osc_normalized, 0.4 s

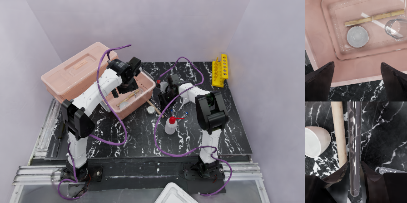R 358 -117 25, 14 49 -86, 55 -76 -34, 18. L 364 101 193, 45 30 -84, 50 -87 -4, 77. Camera -153 -28 897, 54 -3 -84, -2 -100 2

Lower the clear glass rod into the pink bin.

[0.040, -0.051, 0.244, 0.018, -0.004, -0.056, 0.94, -0.255, -0.014, 0.042, -0.025, -0.063, -0.346, 0.16]
